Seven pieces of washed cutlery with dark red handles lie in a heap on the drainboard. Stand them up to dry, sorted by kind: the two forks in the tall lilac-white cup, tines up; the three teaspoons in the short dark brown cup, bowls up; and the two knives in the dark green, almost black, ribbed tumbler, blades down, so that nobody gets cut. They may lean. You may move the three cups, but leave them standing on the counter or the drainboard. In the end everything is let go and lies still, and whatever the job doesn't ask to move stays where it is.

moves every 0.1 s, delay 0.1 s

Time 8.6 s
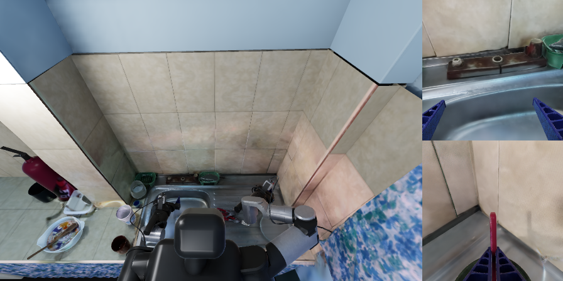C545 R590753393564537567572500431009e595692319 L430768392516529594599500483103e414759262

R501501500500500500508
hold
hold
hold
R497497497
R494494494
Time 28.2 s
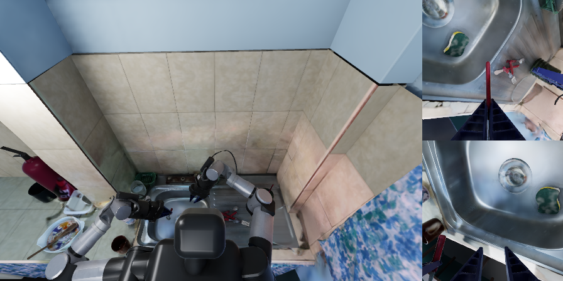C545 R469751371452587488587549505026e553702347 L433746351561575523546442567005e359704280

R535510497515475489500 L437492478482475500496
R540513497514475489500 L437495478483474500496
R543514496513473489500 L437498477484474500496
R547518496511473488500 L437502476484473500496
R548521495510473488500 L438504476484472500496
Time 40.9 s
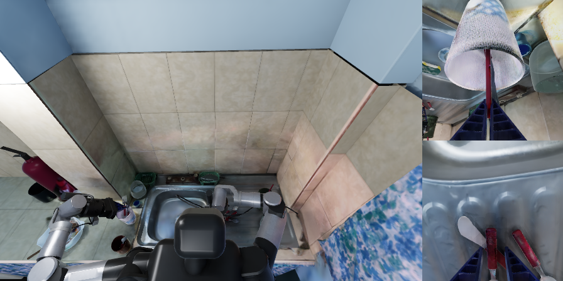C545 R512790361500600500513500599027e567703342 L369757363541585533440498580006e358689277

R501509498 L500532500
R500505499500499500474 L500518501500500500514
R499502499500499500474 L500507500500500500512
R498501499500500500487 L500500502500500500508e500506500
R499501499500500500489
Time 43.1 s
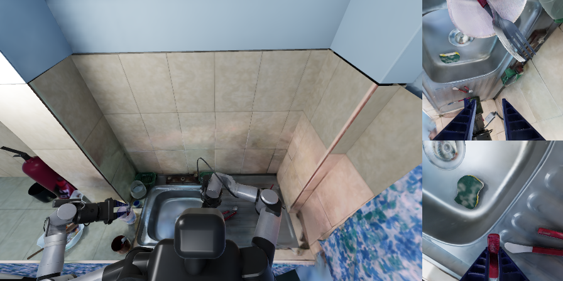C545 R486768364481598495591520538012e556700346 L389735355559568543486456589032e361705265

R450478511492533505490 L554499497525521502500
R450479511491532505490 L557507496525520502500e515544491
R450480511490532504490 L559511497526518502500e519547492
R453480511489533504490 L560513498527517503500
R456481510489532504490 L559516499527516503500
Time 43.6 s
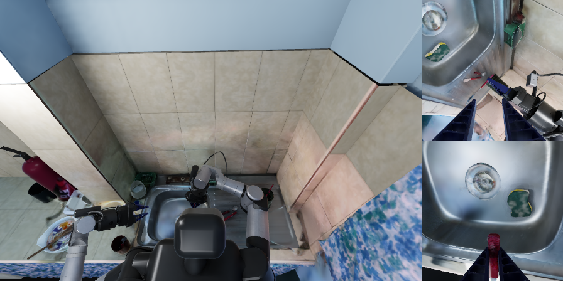C545 R460759369470595492593528474012e542699349 L418740354572549550516419557032e370726260

R476488507494518502490 L558518500528515503500
R494495503499504501490 L557519501528514504500
R501499501e500504500 L555518502528513504500
L552517503528512504500
L530509502516507501500
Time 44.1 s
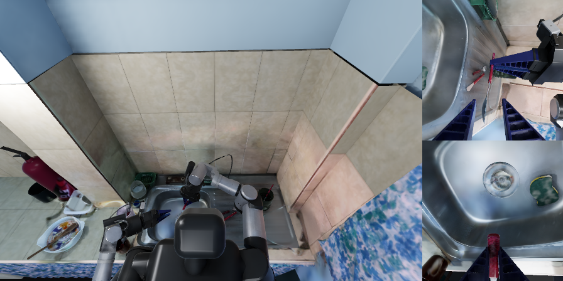C545 R457757370467594492589528465012e536698349 L443750356579531552532405507032e382742259

L510501500503502499500
hold
hold
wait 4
L503501502
L506503504
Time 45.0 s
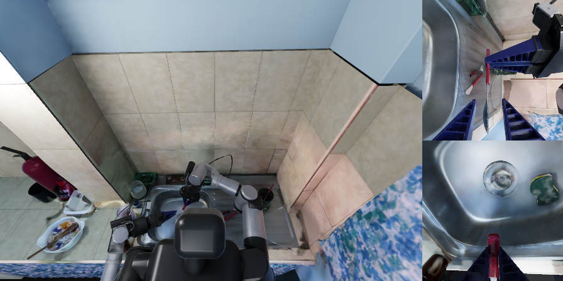C545 R457757370467594492589528464012e536699349 L445750356580529552531405504032e387746260

L512505507
L516507510501500500500
L518507511
L518507511
L517506510
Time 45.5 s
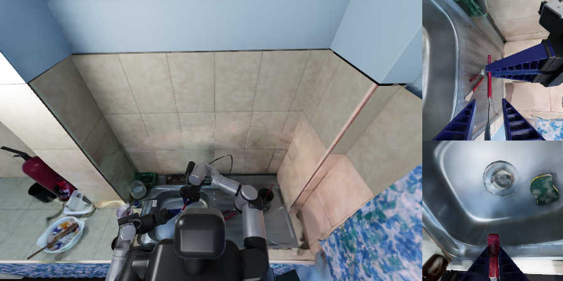C545 R457757370467594492589528464012e536699349 L453754361580529552532405503032e389749264

L516505509501501499500
L509503506501500499468
L503501503500500500468
L501500501500500500482
hold
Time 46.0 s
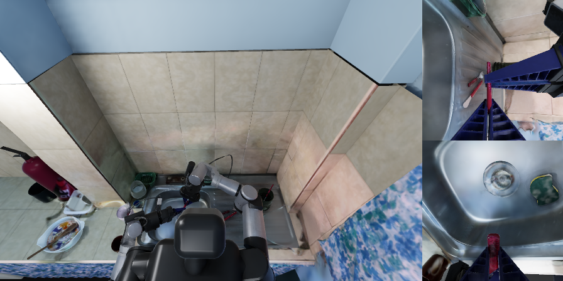C545 R457757370467594492589528464012e536699349 L457755364581528552531405502005e391751267

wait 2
R500499500500500500516
R500498500500500500516
R502493501500500500512
R505488502
R518486503499506498500 L493494497496499499496
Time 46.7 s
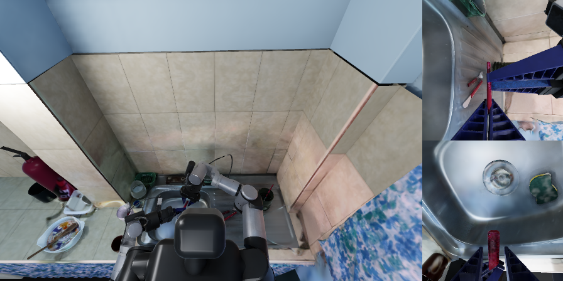C545 R458754370467594492589528464026e539698349 L457755364581528552531405502005e389749267

R529486503498510495500 L487489494492498499496
R545497502498516492500 L474480488485495499496
R556508501497521489500 L464472482479493498496
R564520499497522488500 L455471479478491499496
R564524499498522489500 L450473477476490499496
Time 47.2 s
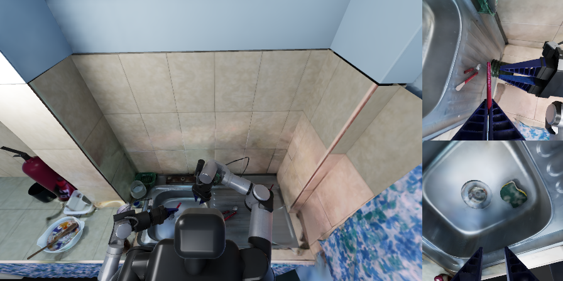C545 R485756371482598496573511432026e556696346 L441742355577541549523411540005e378738263

R564529498499522490500 L445477476475489499496
R562531497499522490500 L442481477475487500496
R560535497500523489500 L441487476475486500496
R558538498501525489500 L441491475476485500496
R533524497500514493500 L440496475475483501496
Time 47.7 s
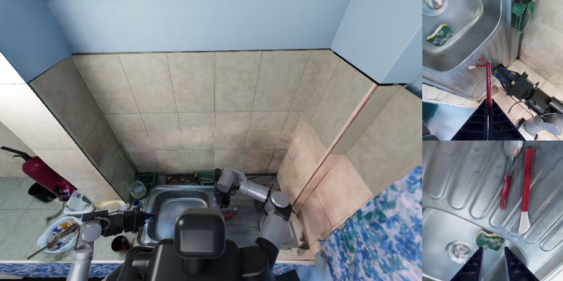C545 R515773371499600500540501408026e572698340 L412735341567561542506440580005e368719256

R510507497500503498500 L440499475475482501496
L441504475476481501496
L442508475476480501496
L445513476477479502496
L447517477477477503496e500462488
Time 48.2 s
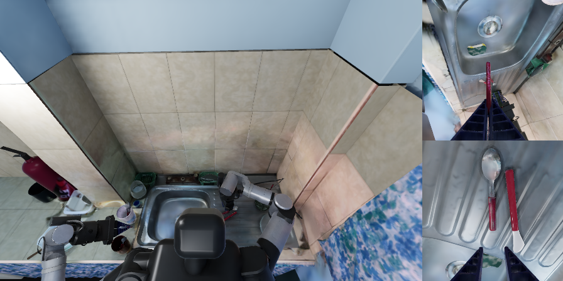C545 R516773370500600500539500408026e575699338 L385738330554577533477476594005e366705250

L452522478478476502496e501462489
L455526478478476502496
L475517487487486502496
L494504496497497501496
hold
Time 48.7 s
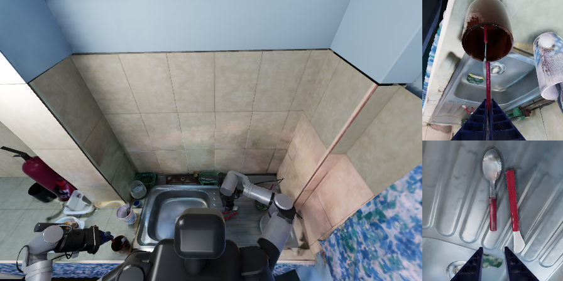C545 R517773370500600501539501408026e575699338 L369747322543587525451499587005e366694247

hold
hold
R499506500 L499505500
R499512500 L498510501
R498524498 L498522502
R497531498 L498531503e498503503
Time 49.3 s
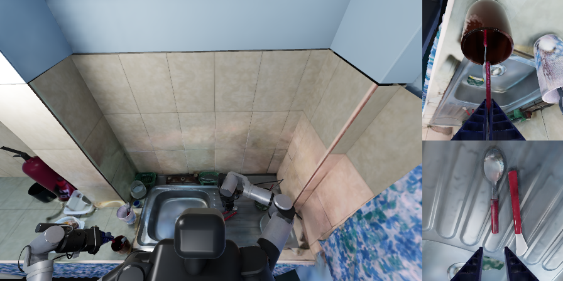C545 R516780371500600502538502408026e574702338 L368753323543587526451498587005e366696248

R497532496 L500537502499501499496e498506504
R498530497 L500540500
R499524497 L500536501
R499517497 L500531501
R499512498 L500518501500500500514
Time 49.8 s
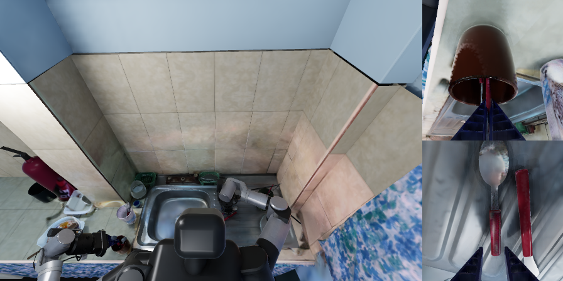C545 R515791370500600501538501408026e573708338 L368770324543587524452500588005e366699249

R499509498 L500507500500500500511
R500505499499499499474 L500502501501500500508
R501502500499499499474
R501502500499500500487
R501502499499500500489
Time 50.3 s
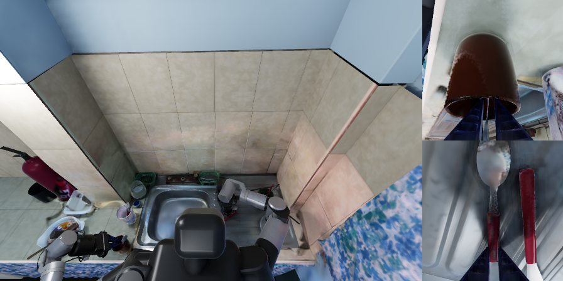C545 R515793371500600500539500408012e572709338 L368771324543587525452499588015e366701249

R501502498500500500489
R501502498500500500489
R501502498
R501502498
R501502498
R501502498
R501502498
R501502498
R501502498
R501502498
R501502498
R501499498 L498495499
R501496498 L496491498
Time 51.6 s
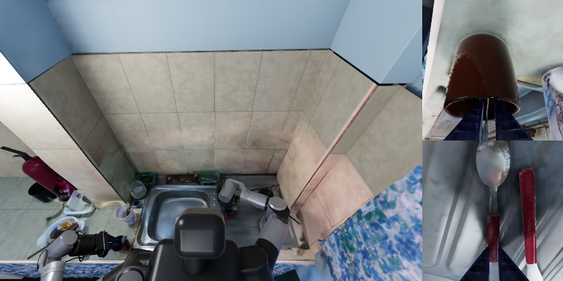C545 R515793371500600501539501408012e572708338 L368771323543587525452499588015e366701249

R500487499500497500490 L493481497
R498479501501494501490 L491475496
R494477502503486504490 L492470498501502500500
R492479501504479506490 L494468498502505500500
R488482501505474507490 L503467505507513501517
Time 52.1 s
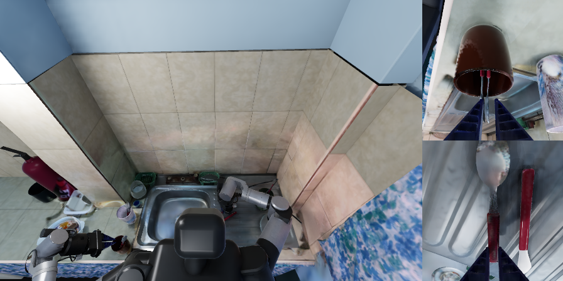C545 R513784370494600503560506420012e574705337 L365757322545586524458497591019e364697251

R485484501506470508490 L512467511510520501517
R480483501508469509490 L523470519513525501509
R477482501509470508490e502503498 L530473523515528501500e493491517
R472482500510470508490e498505500 L537477526516529501500e493491519
R468482500511470508490 L539482527516528501500
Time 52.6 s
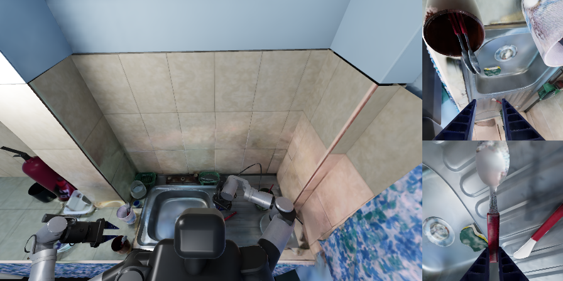C545 R501775371475596510591527469012e575704337 L379744333554581522505471596032e361694259

R465481500512470507490 L544487529518528500500
R462481500513471506490 L547490531518527500500
R458481501515471506490 L550493532518527499500
R457481500516471506490 L551495532519527499500
R456481500517472506490 L551498531519526499500
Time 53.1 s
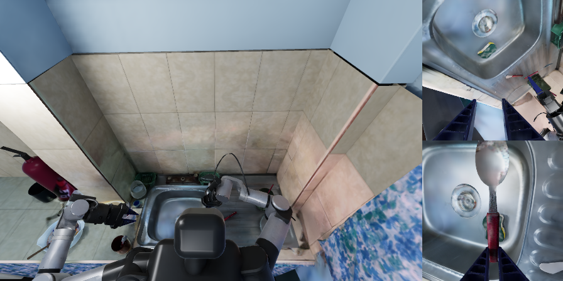C545 R483767371459590516590537523012e570705340 L401740348564574520544444570032e358692273

R455482500518472505490e480508509 L551500531519526499500
R456483499519473504490e479508509 L551502530520525499500
R457484499519474504490 L546503526518522499500
R475490499511485502490 L528503516511514500500
R479491498511485501490 L525503517513513500500
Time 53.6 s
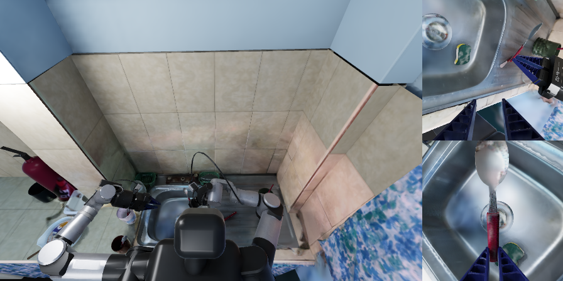C545 R463759371445581521567529568012e562707343 L424740362572568516563427526032e359687292

R486494500509489500490 L521502513510510499500
R478491499512486502490 L531501516513514498500
R485494500510488501490 L539503522521520498500
R494498497502496500490 L546501523524523497500
L526500513513513498500
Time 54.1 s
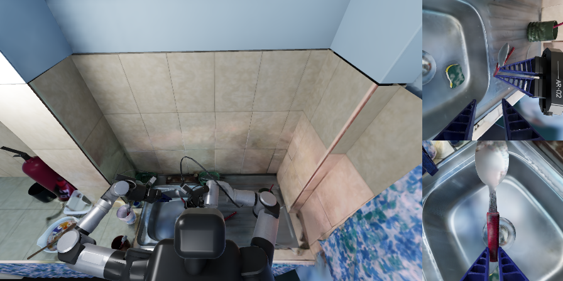C545 R456756371440577522552517584012e559706344 L440743373578561513563425480032e361699303

L508499503502503499500
hold
hold
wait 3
L502502500501500500500
L505504501
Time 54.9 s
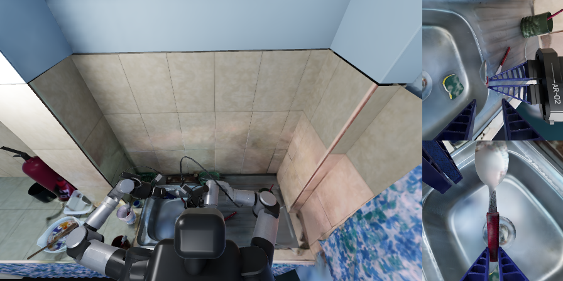C545 R456756371440577522552517584012e559706345 L443743374579560513562425477032e364704308

L510509502502500502500
L514512503502500502500
L517512502502500501500
L517513502502500501500
L516512502
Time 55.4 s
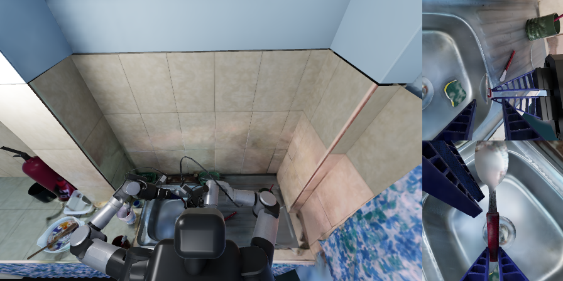C545 R456756371440577522552517584012e559706345 L450750376577562516564427475032e365707310

L514511502
L509506501500500500469
L504502500500500500469
L501500500500500500483
L501500500
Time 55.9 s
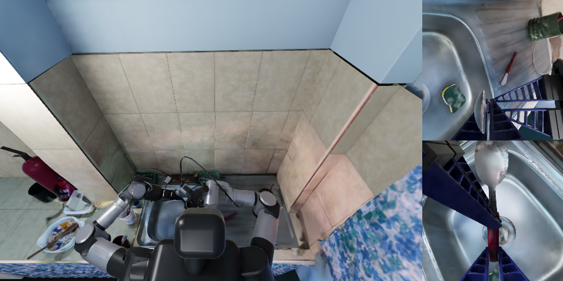C545 R456756371440577522552517583012e559706345 L453752376577562516564428475005e367710312

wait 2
R500499500500500500516
R500498499500500500516
R504494498500500501512
R507491498
R513488498497505499500 L491498496501500501496
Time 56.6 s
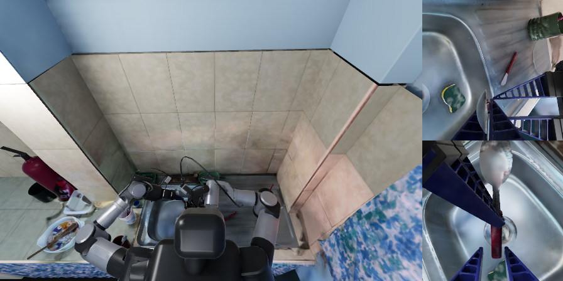C545 R457754370439576522552518584026e560705344 L453752376577562515564428475005e366708310

R517486496493509498500 L482496492
R517489498488515498500 L465491483502500502496
R517495500484521498500 L453489475503500504496
R521500501482525497500 L446489471504499507496
R525502501481527496500 L447491470504499507496
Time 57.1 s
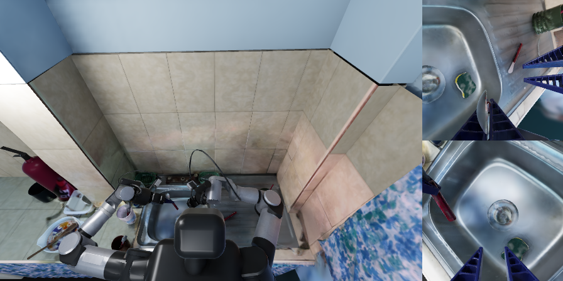C545 R466751368450584518576533556026e562701344 L434747366573566519568433471005e360700297

R516501502490515497500 L467495480502499504496
R519502502491515497500 L466496478503499505496
R516502500493512498500e503504498 L475496483503500505496
R521503501491516497500e505504497 L464495479504499507496
R533508498486525495500 L451494468506500510496
